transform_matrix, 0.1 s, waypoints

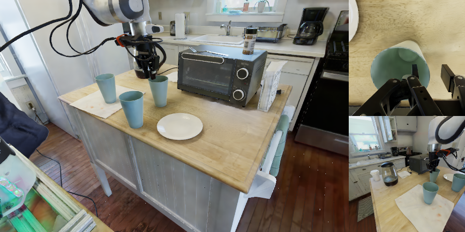R 591 -28 134, -2 -11 -99, 14 98 -11, 38. Camera 7 -549 404, 70 48 -53, 54 -84 -4
matrix: -0.990 0.140 -0.017 0.591 0.141 0.984 -0.106 -0.028 0.002 -0.108 -0.994 0.134; gripper: 0.038

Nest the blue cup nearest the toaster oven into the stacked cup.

matrix: -0.991 0.134 -0.020 0.597 0.136 0.983 -0.122 -0.029 0.003 -0.124 -0.992 0.128; gripper: 0.000
